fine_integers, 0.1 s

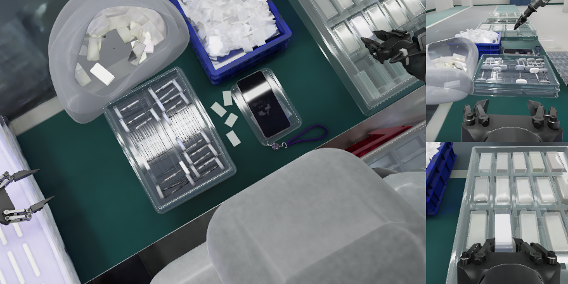R 314 -554 66, 64 1 -77, 1 -100 0, 31. L 377 301 153, 1 -89 -46, -100 -1 0, 70. Camera 103 22 1336, 14 -8 -99, -51 -86 0
31407,-55382,6638,-29515,-219,-10638,3078,37661,30068,15255,15560,-15472,9505,6967

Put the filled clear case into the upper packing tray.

31429,-55422,6639,-29524,-233,-10638,2272,37683,30065,15262,15573,-15467,9508,7039
